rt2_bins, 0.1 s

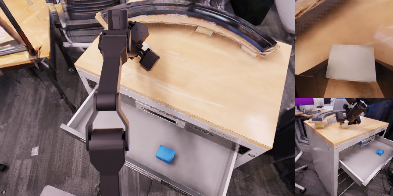R 573 235 26, 72 -3 -69, -20 -97 -16, 52. Camera 107 -30 591, 45 23 -87, 46 -89 0

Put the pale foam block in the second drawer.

0 127 128 130 129 128 128 219
